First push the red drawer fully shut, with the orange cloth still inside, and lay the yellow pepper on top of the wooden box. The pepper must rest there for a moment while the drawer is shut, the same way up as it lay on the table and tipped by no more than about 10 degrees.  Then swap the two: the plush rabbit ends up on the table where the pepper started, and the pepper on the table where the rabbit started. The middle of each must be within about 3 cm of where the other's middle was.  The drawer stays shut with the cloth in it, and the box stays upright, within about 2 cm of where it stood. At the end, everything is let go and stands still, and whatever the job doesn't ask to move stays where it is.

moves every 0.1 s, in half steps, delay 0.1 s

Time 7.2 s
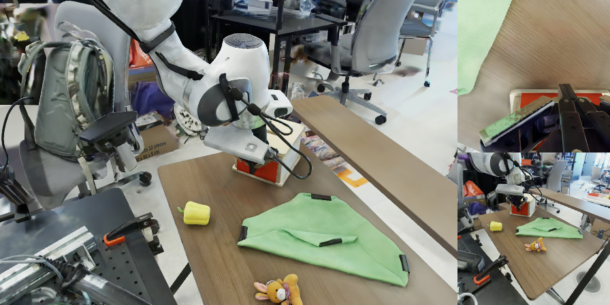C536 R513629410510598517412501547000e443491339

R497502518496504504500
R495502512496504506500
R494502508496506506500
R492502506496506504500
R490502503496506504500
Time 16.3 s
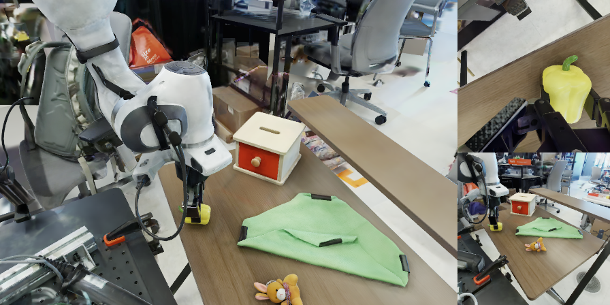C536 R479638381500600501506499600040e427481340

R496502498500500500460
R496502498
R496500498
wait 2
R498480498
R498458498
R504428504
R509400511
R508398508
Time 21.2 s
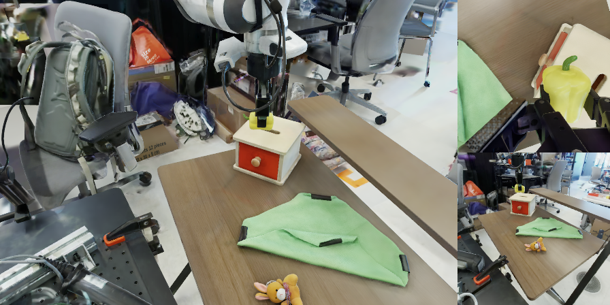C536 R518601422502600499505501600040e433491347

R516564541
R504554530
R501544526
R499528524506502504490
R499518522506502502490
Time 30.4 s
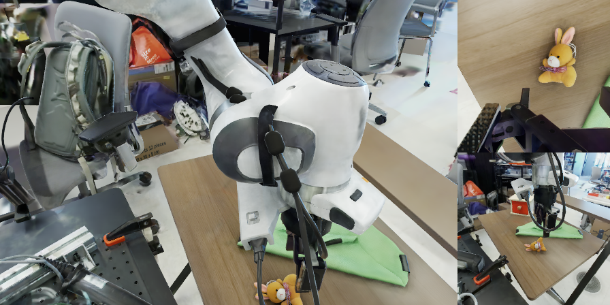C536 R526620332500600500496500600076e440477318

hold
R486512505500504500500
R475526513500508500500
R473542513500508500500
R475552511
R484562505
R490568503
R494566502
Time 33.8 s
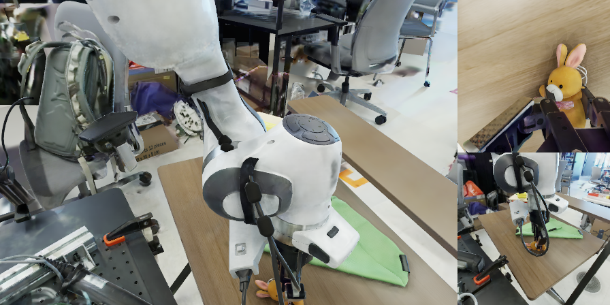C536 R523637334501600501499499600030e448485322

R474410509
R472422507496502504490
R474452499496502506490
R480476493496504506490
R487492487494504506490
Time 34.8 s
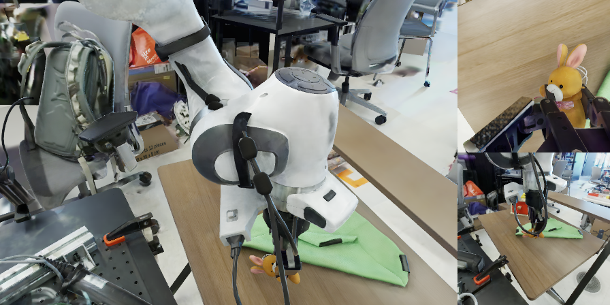C536 R520624336501600501498499600030e439476319

hold
R504496500
R504498502
R504500502
hold
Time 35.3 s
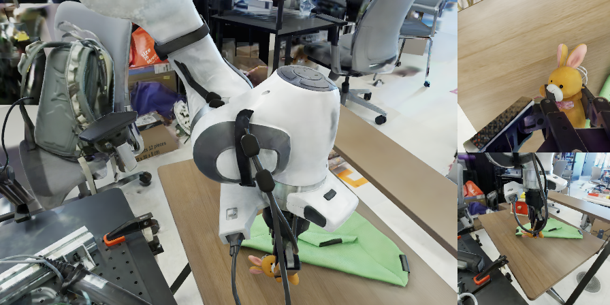C536 R520623336500600500499500600030e438476320

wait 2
R485502521
R468504540
R449504561
R434504573
R428502576
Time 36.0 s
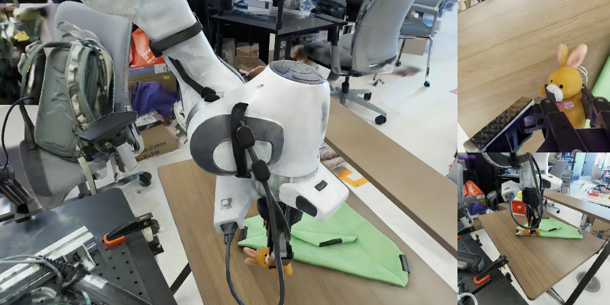C536 R516623342499600500499500600030e437476321

R445498553
R449496549
R447496551
R441498561
R451498552502500494490
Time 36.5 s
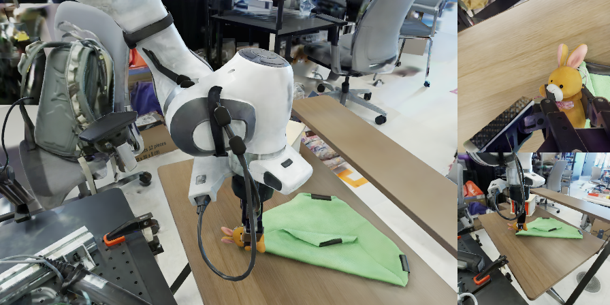C536 R507624352497600499499501600030e433475324

R449498555502500494490
R449500557504500494490
R443500565504500494490
R453500552504500494490
R451500554504500494490
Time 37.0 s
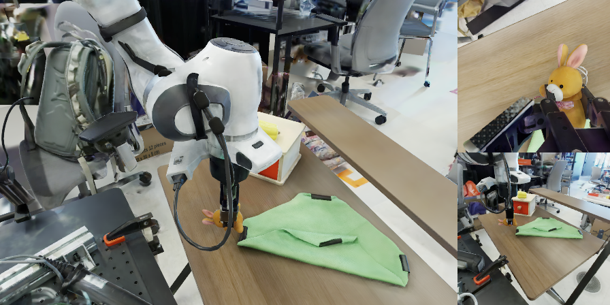C536 R496624365497600498499502600030e428474327

R449498555504502494490
R443498565504502494490
R453498552504500494490
R453512554504500494490
R453526552504500494490
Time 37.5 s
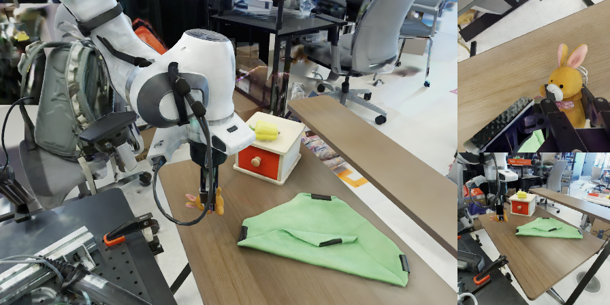C536 R486624376497600498499502600030e425474330

R462530544504500494490
R476556531502500494490
R489580517
R500582506
R506578504
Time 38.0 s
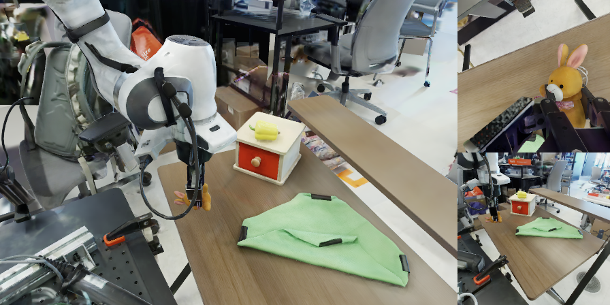C536 R480629382499600498498502600030e424476335

R510564509504504498490
R511552511506504498490
R511536513506502498490
R509526511506502498490
R507518510506500498490
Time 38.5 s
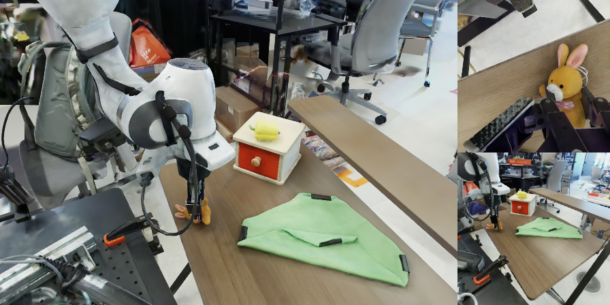C536 R480638382499600497499503600030e428481340

R507514510506500496490
R508512508506500496540
R506512508506500498540
R504512504506500498540
R504508502504498500538
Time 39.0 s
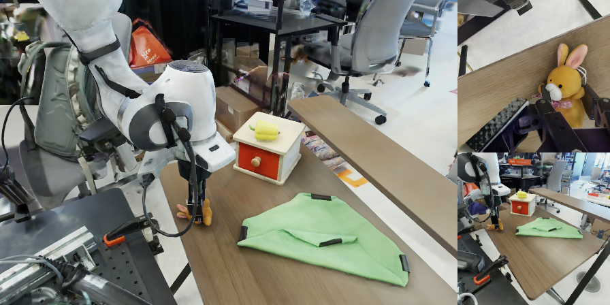C536 R480639383500600499500501600042e429482341

R502504500502498500529
R500502500500498500521
R500498502500500500512
hold
hold
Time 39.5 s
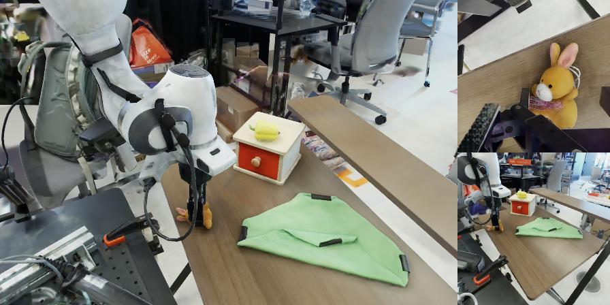C536 R481640383500600500499500600076e429482341

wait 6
R498474500
R498450500
R502408502
R504372502
R517354517
R529350528
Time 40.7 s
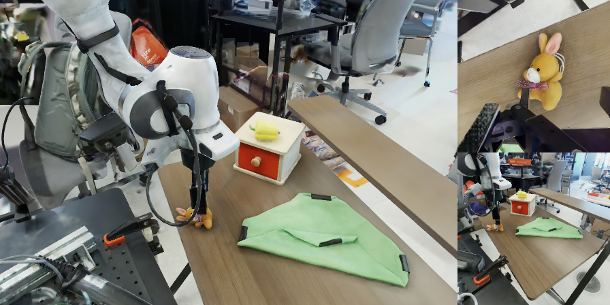C536 R483630386501600501498499600076e426478337

R546362544496506502500
R559378553494506500500
R569392562494506500500
R577404566492506500500
R575424562492506500500
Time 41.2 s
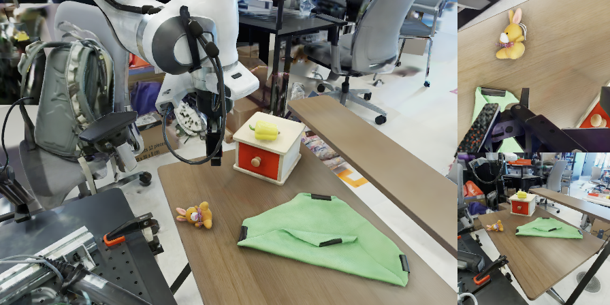C536 R491605398500600504500496600076e421472330

R577444558490506499500
R577464554490508499500
R579480556490508499500
R583490558490508499500
R581494560490508499500
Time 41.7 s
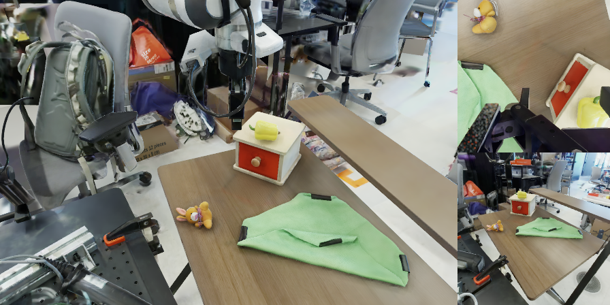C536 R503593411500600504501496600076e424475334

R562502543492506500500
R558506541492506502500
R550506537494508502500
R548504537494508502500
R544506532496508502500
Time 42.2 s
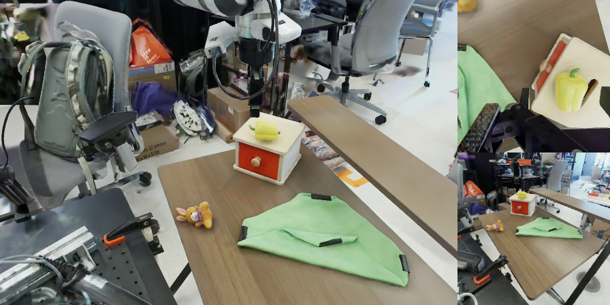C536 R512591420501600502502498600076e429483342

R537506526496508504500
R529508518496506504500
R525508513496506504500
R523508511496506504500
R522508509496506502500
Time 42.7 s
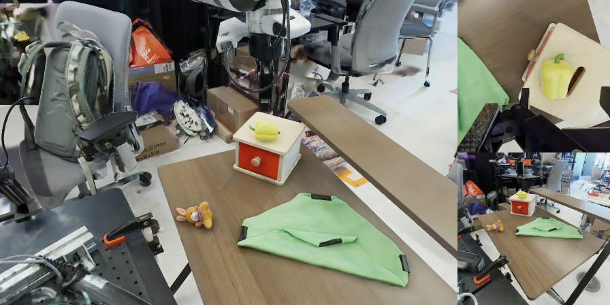C536 R517591425501600502503498600076e433488345

R520508509494506502500
R520508507494506502500
R518508505496506504500
R514508501496506504500
R510510495496508504500
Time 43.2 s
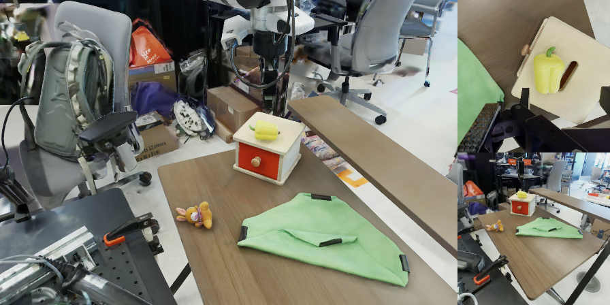C536 R520590428501600502503498600076e435492347

R508510492496506502500
R504508492496506502500
R504508492496506502500
R504508492496506502500
R504506494
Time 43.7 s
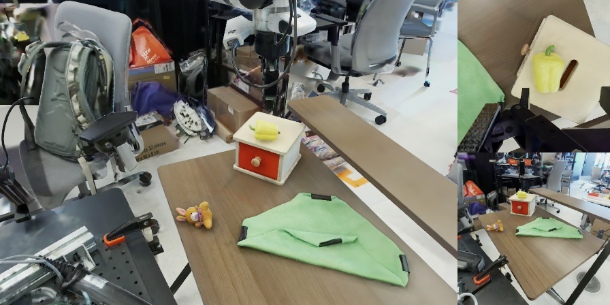C536 R520591428500600501505499600076e436493348

R504504496
R502500496
hold
hold
hold
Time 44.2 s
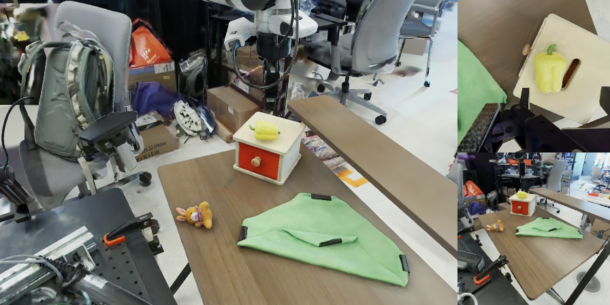C536 R521592428500600501506499600076e436494348

hold
hold
R496520494
R495542490500502500500
R495570486
R497592488500504498500
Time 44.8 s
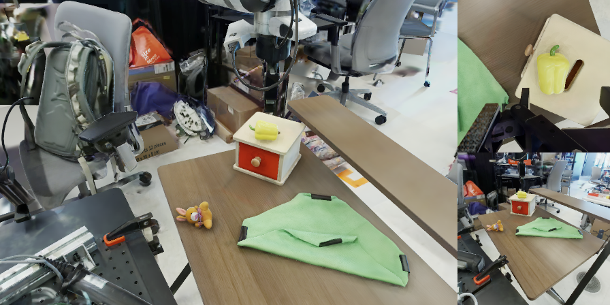C536 R520594427499600499506501600076e437494348

R500578494
R502566498
R504554502
R504544504506500496500
R504540504506500498500
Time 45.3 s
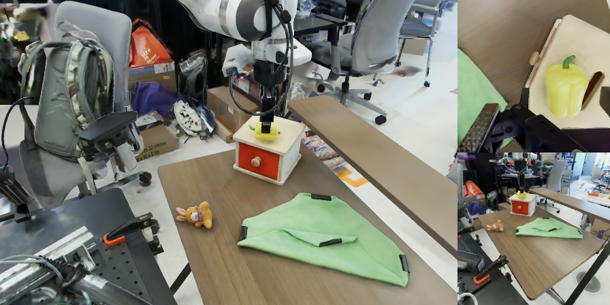C536 R520607425499600497508503600076e438498350

R504530504506500498500
R506520504506500498500
R506510506506500496500
R506506506506500496500
R506504506506500496460
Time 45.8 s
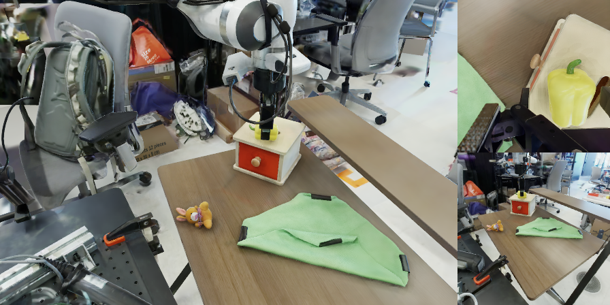C536 R520610424499600497508503600076e439499351

R504504506506500496460
R502506504504500498460
R498504502504500500460
R496502502502500500460
R496500502502500500460
